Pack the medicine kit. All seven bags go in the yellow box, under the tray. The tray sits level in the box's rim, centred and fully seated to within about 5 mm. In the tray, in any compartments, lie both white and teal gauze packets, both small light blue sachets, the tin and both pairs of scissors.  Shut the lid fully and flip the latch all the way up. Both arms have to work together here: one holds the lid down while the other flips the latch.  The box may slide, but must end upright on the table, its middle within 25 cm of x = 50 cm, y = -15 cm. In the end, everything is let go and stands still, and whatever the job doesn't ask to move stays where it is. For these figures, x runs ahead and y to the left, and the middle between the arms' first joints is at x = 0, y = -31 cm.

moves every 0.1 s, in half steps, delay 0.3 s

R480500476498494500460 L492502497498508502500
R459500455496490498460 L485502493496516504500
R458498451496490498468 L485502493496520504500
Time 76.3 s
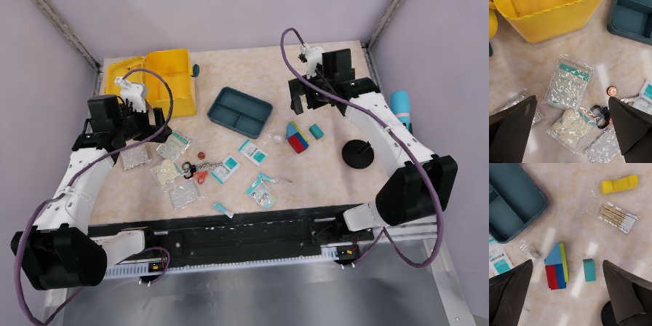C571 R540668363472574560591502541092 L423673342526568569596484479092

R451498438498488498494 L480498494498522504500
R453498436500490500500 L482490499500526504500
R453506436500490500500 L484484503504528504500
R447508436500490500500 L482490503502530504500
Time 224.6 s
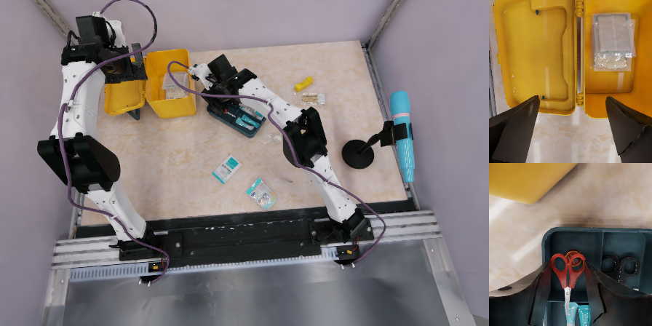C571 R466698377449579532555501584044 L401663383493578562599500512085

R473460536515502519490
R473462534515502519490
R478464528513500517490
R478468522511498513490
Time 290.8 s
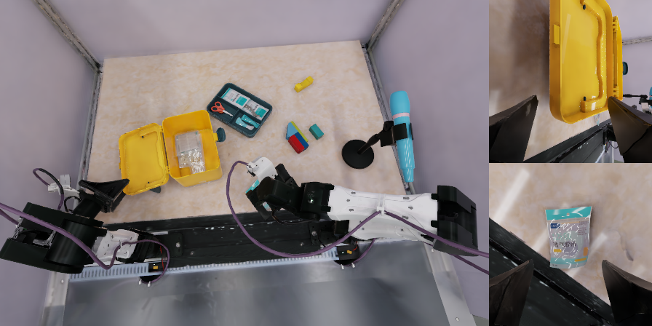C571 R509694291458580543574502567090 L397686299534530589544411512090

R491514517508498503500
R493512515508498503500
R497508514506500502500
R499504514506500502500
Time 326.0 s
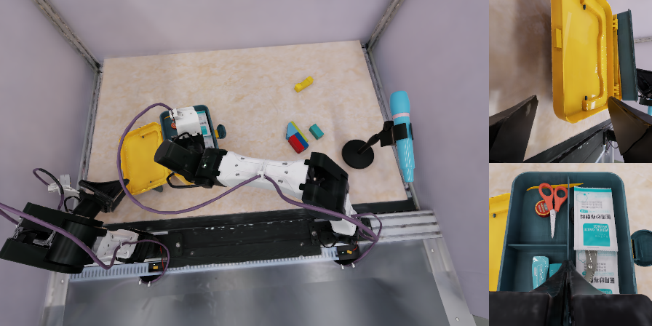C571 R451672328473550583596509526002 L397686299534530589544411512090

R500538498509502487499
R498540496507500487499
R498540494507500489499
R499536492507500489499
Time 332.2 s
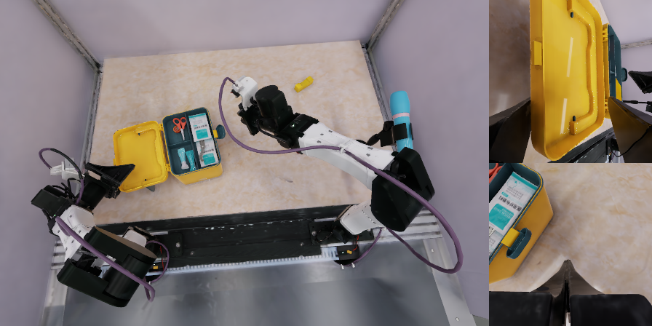C571 R489672348435553555566503575000 L401678309530533589553416513090

R482486525523454516500 L517418491485496533487
R482490523523452516500 L530418496487496535488
R482490525523450518500 L534422501489490535489
R482482525525454518500 L530436502490488529492
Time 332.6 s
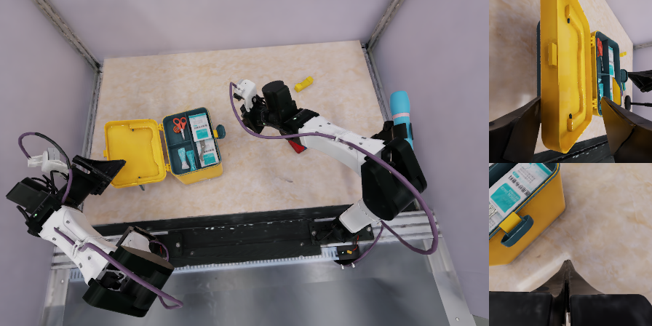C571 R489678348424553538548507587000 L401664308523541588567427517072

R480486527525450520500 L530442506491484533489
R480494523525446520500 L525448512491478539489
R482486523523456518500 L527452518492478546492
R488478519519470516500 L517452519496472546500
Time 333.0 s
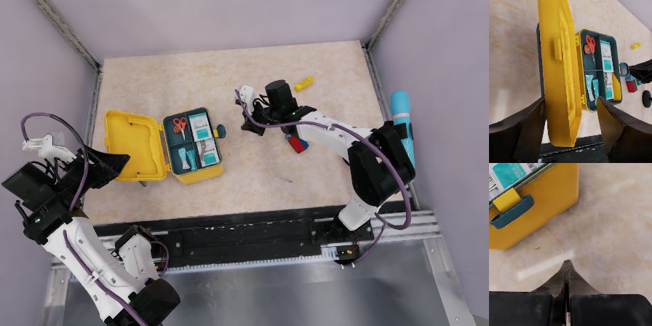C571 R489686348417552521529509595000 L409652308517547587581443515060

R491462515519482514500 L492456519501464542500
R490450521521490514500 L480462521503460536500
R492452525519494514500 L474466522506462531500
R492454525519496512500 L474466524508466525500
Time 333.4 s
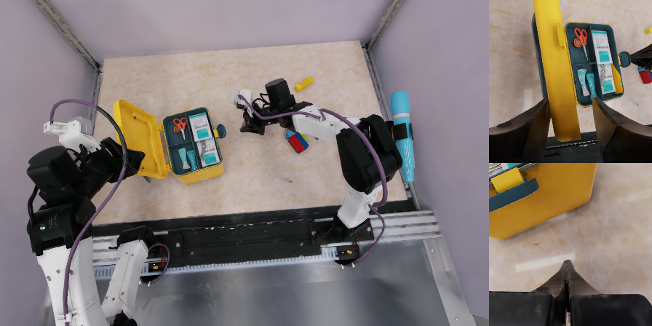C571 R488691348413549506512509599000 L421646308512553584592462511051

R492456525517496511500 L476464524511470519500
R494464522515498509500 L480460523513474515500
R497472514511500507500 L486458523513478513500
R497482508506500504500 L492458521515480513500
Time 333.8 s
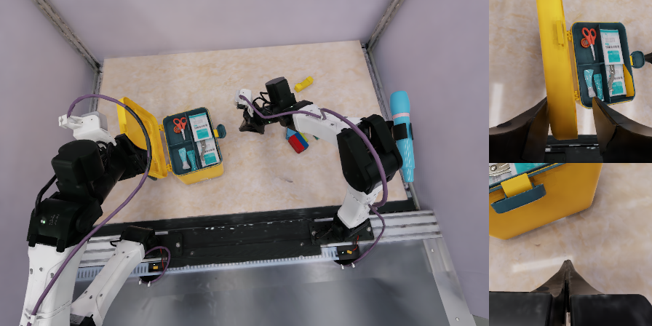C571 R487688348412547505509506599000 L423646309499557582596476517051

R500488502 L494458522515482511500
R500492500 L490462521515482509500
R500494500 L484464519514482505500
L483466517514482501500
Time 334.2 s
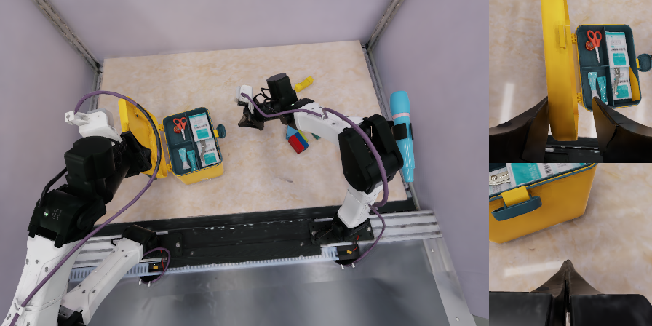C571 R486686351410544506508502600000 L424644310493557582597484520051

L485466517514486499500
L489466517514488499500
L489466515514488499500
L491468515514490499500
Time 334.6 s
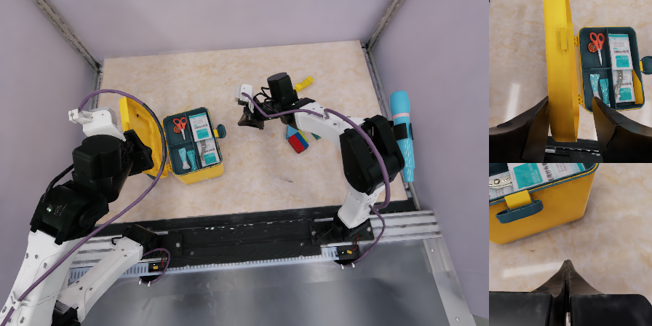C571 R486684351410543506507501600000 L424644310489557582597487522051

L495478514510492499500
L499486512508496499500
L503490508506500498500
L504494506
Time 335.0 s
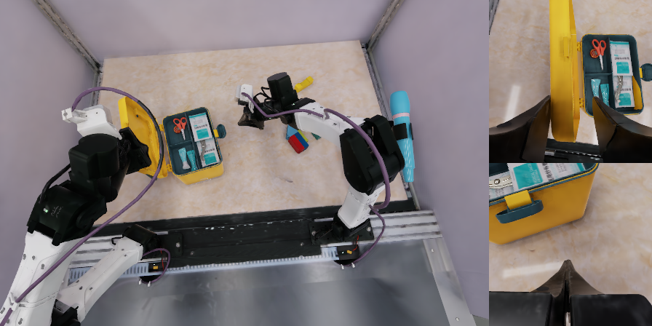C571 R486684351410543507507501600000 L423641311485554583596487526051

L504496502
hold
hold
L502502498
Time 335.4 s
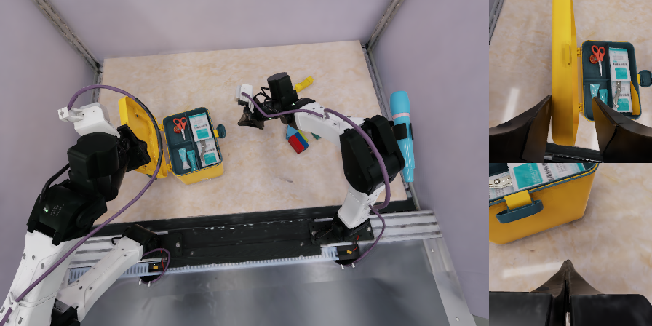C571 R486684351410543507507501600000 L422640312484551584595485527051

L502502498
L502504498
R502504500 L502504498
R502504500 L502504498
L502504498
L502504498
L500504498
L500504498
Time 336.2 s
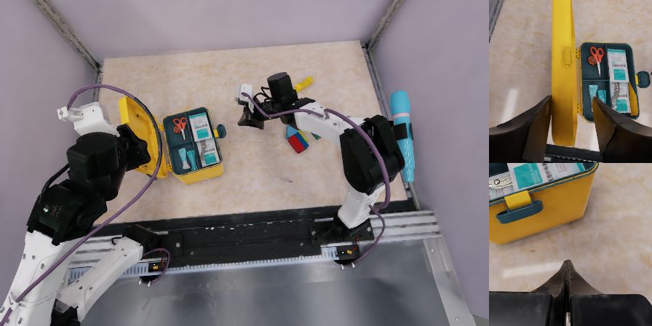C571 R486684351410543506508501600000 L423639313484551585595485527051

L500504498
L500504498
L500504498
L528500504497498512500
L556496508496494524500
L563492511496492530500
L553496516497482540500
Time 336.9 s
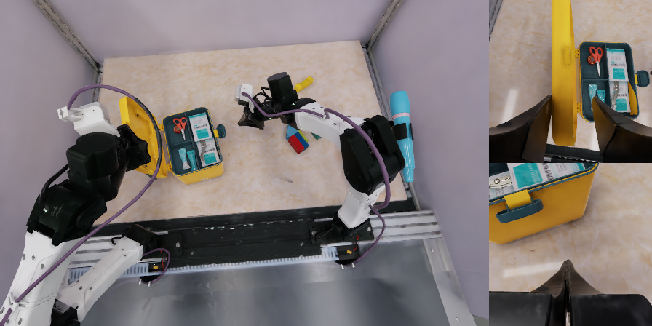C571 R486684351410543506508501600000 L423639313485551585596485526051

L535498517500476548500
L531500518504476554500
L535498519508482557500
L531508518509482559505
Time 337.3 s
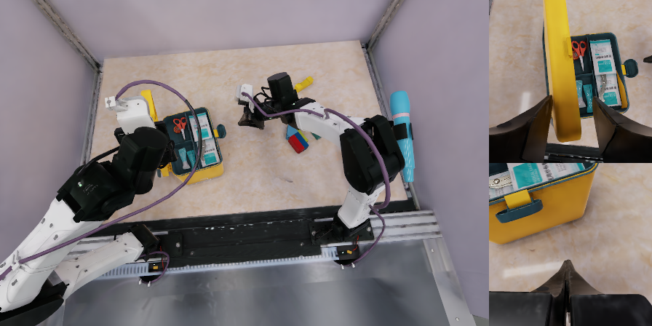C571 R486684351410543507508501600000 L439640315484552584598500518051

L531514518509486561505
L531522516509488561508
L531526518507492559505
L515514513510492547500
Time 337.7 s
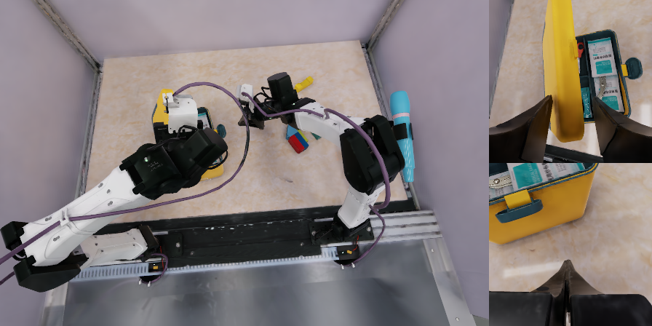C571 R486684351410543507508501600000 L451644319470548583595525520053

L513518511509494545509
L513522511507494545509
L513520511505496544506
L515534507505498539505
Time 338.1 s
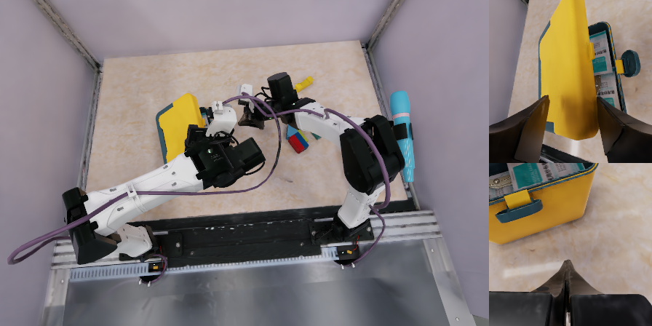C571 R486684351410543507508501600000 L461653321460541582586547519061

L514538503506498531500
L510524501508498523500
L519502508511498517460
L527478514513500513460
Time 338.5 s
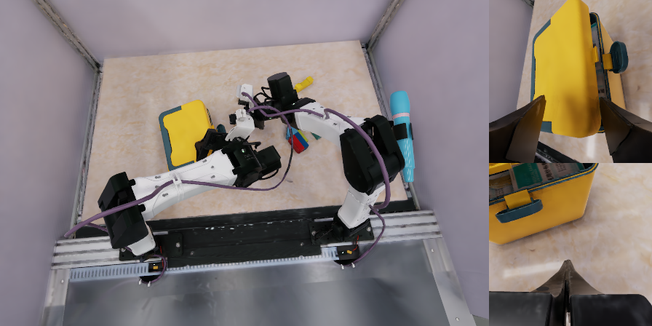C571 R486684351410543507508501600000 L467663322453537580578559519071

L517444515515500507460
L499426512516500503467
L471432508508502495471
L457442509501504484488
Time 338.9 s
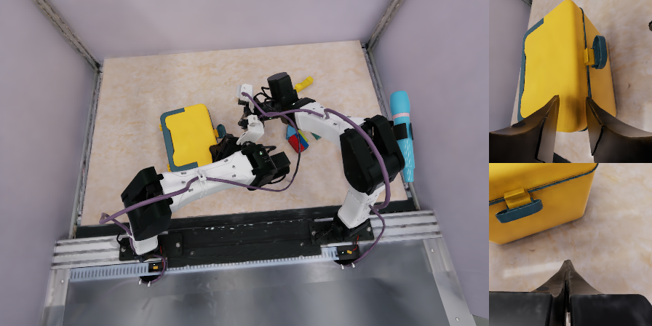C571 R486684351410543507508501600000 L473667323452536580577561519031

L447454508498508470500
L447470512497506460500
L453490516493508455500
L467506517491510455500
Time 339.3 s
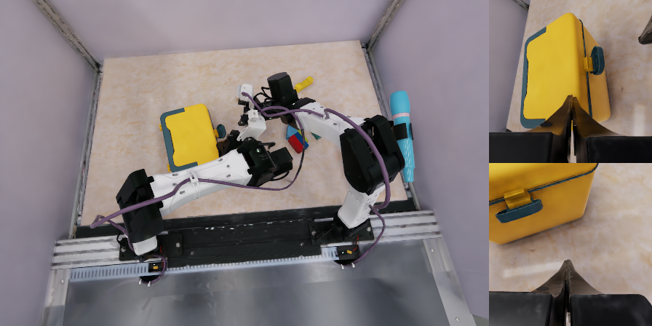C571 R486684351410543507508501600000 L473661323457538582582554519000

L473516516487514457500
L475514514487514455500
L477512514486516453500
L477512512484516453500
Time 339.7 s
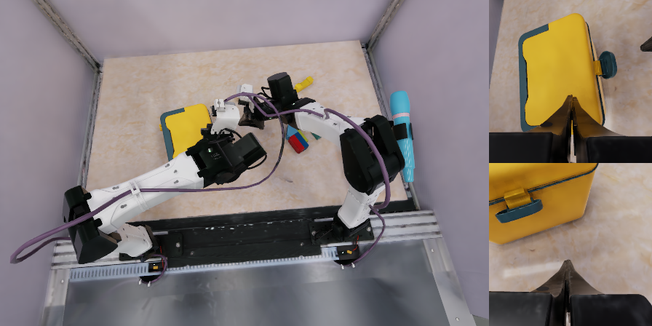C571 R486684351410543507508501600000 L466659324470549582593533515000

R495504488502486506500 L479514510482520452500
R488506475501472512500 L481516507482522452500
R483508463500458520500 L484522503479524454500
R482508452500450524500 L486524501480526452500
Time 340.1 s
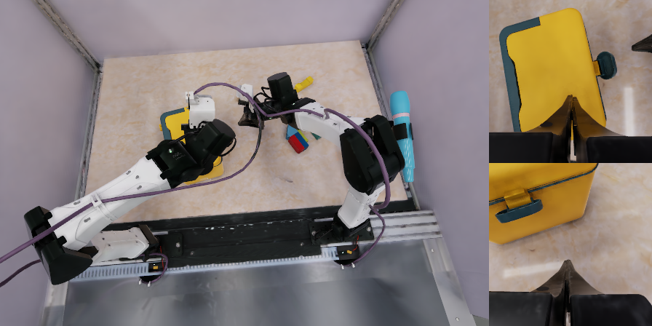C571 R486684351410543506508501600000 L461660327488560579599509508000

R482504448498450524500 L494530500483522463500
R486498451498452524500 L500534498486520473500
R487494455498458522500 L508532495491516481500
R493494461497468518500 L506526496495512488500
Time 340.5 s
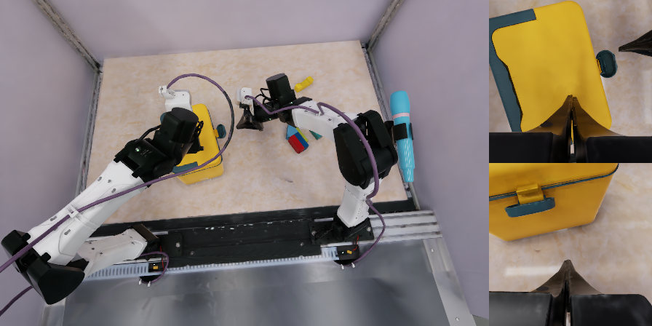C571 R484687348408537493493502600000 L456662328508568573599486501000

R499496466497478512500 L500522500499506492500
R500496472495486508500 L496516502
R502494478498490506500 L494518504
R499494482498492506500 L490520503
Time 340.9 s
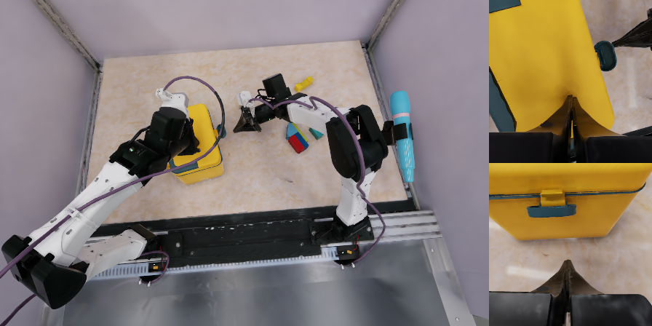C571 R482687345407530478477500597000 L457667327521571567597477495000

R499494484498492506500 L488522501
R501494488498494504500 L486524499
R501496490 L484524497496496504500
R500498494 L482524495494496504500
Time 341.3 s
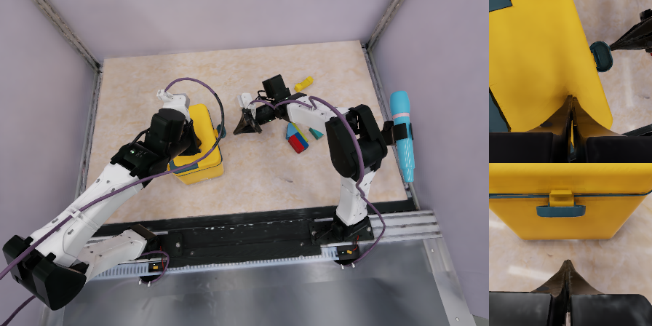C571 R482687343408529474473500596000 L458667328524569568596474493000

L483524493494496504500
L483524493494496504500
L483524493494496506500
L483524493494496506500
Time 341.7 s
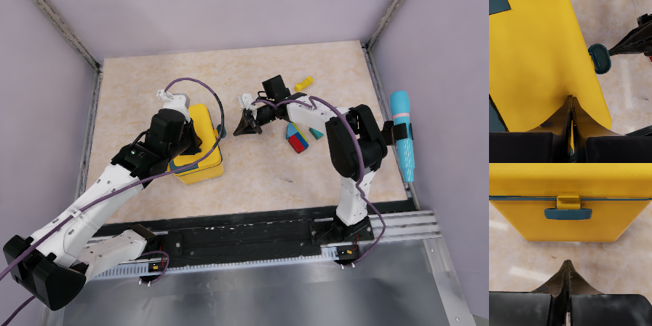C571 R482687342408527472471501596000 L458667328525568569596473492000

L483524493494496506500
L483522493493496508500
L485522491491496507500
L487522491491498507500
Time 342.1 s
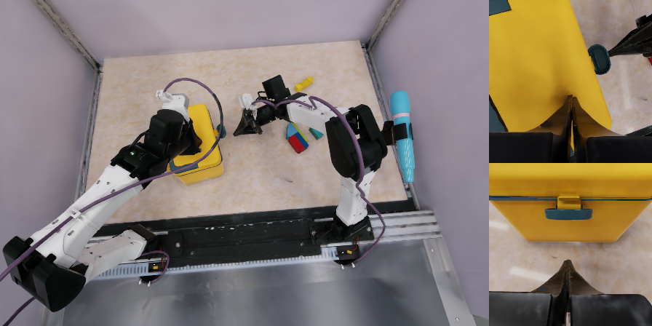C571 R482687342408527472471501596000 L458667329525567570596472492000

L487522491491498507500
R482490499 L487522491491498507500
R464478497 L489522491491498507500
R456466499 L489522489491498507500
R454458500 L489522489491498507500
R464458501 L489522489491498507500
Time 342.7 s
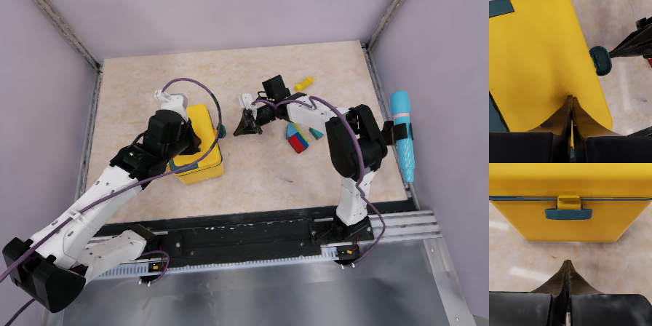C571 R482686342408527472471502596000 L458667329525566571596471492000

R478458504 L489522489491498507500
R484456505504506498500 L489522489491498507500
R484452503504504500500 L489522489491498507500
R480448498504504500500 L489522489491498507500
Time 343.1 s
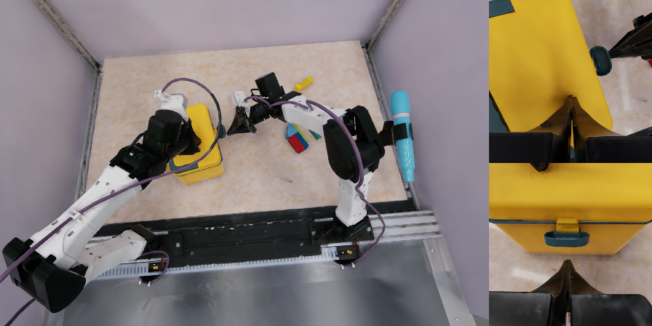C571 R477682341408526470470503595000 L458667329525566571596471492000

R476444496506504500500 L489522489491498507500
R474450494506504500500 L489522489491498507500
R474458494506504500500 L489522489491498507500
R474464498508504501500 L489522489491498507500
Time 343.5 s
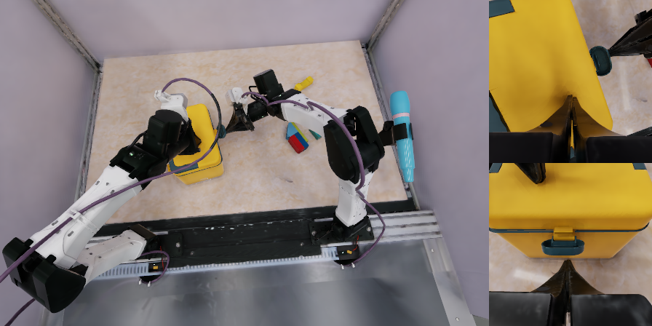C571 R475680341408526471471504596000 L458667329525566571596471492000

R476466500510504501500 L489522489491498507500
R480466502510504503500 L489522489491498507500
R484468505510502503500 L489522489491498507500
R486466505512502503500 L489522489491498507500
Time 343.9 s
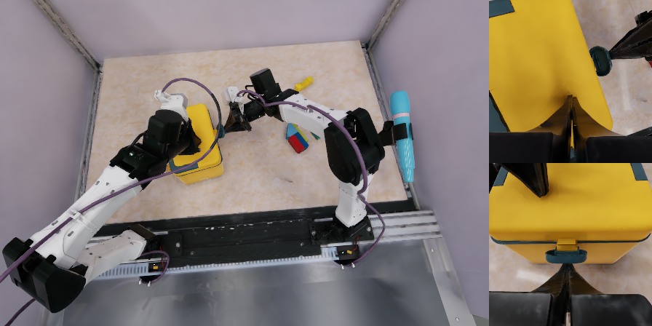C571 R473678340408527471471506596000 L458667329525566571596471492000

R486468505512502505500 L489522489491498507500
R486470501510502503500 L489522489491498507500
R488474501510500503500 L489522489491498507500
R490476501508500503500 L489522489491498507500
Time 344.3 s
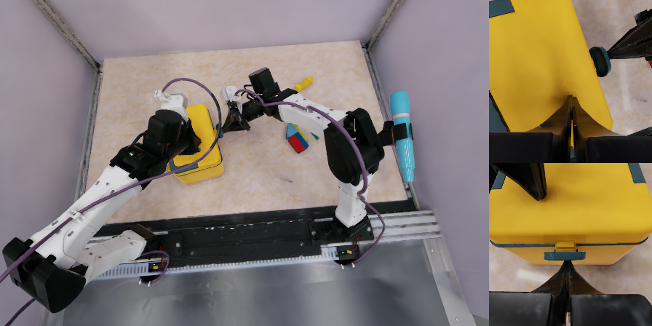C571 R472677340408527471472506596000 L458667329525566571596471492000

R494482502506500504500 L489522489491498507500
R496490498 L489522489491498507500
R496494496 L491522489491498507500
R496500496 L491522489491498507500
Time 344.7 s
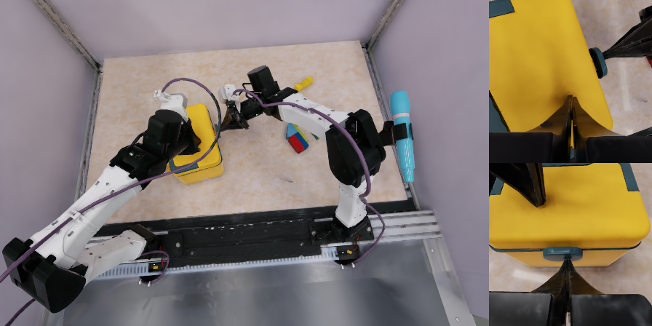C571 R471675341408528473473503596000 L458667329525566571596472493000

R498504494 L491522489489500507500
R498504494 L493522489489500507500
R499506492 L493522487489500507500
R501506492 L493522487489500507500
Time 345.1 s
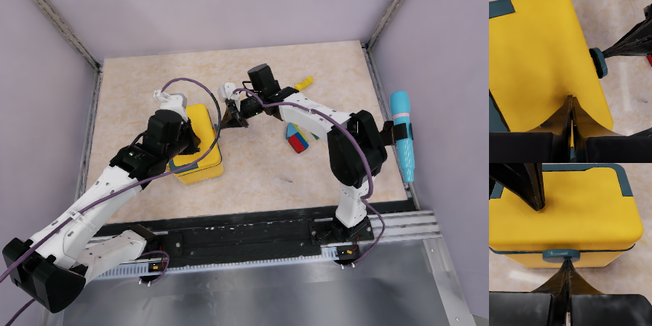C571 R471673341407527474474501596000 L457667329525566571596472493000

R501506492 L493522487489500507500
R501506492 L493522487489500507500
R501506492 L493522487489500507500
R501506492 L493522487489500507500
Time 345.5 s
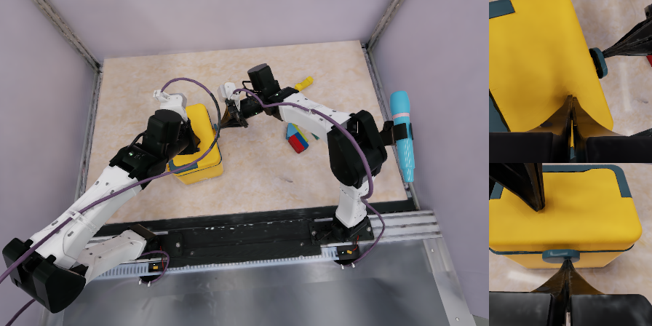C571 R471673341407527475474500596000 L457667329524566571596472493000

R501506492 L495522488489500507500
R520502498 L493500485489500507540
R538500503 L491476485489500507540
R558488508496498498540 L474456472489500507540
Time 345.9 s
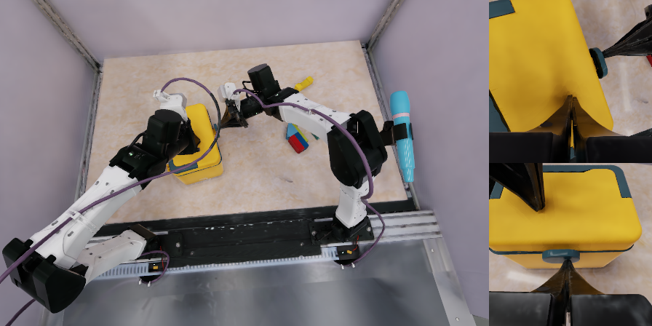C571 R471673341407527475474499596000 L457667329524566571596472493000

R571478518496500496540 L461450461491500507540
R574472528498504496540 L461436463498500504540
R585454541500506496540 L455412454502502500536
R593442539500506496540 L452394452506504496515
